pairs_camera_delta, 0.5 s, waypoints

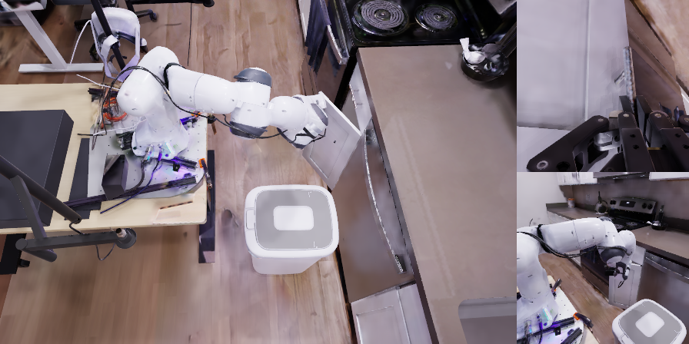R 269 -309 1586, 37 -15 92, -82 -52 25, 10. Camera 989, 2 -45 -89

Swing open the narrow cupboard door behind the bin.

position x=-76 y=+89 z=-48 rotation rx=+4.3 ry=-4.9 rz=-13.9 grip=-10
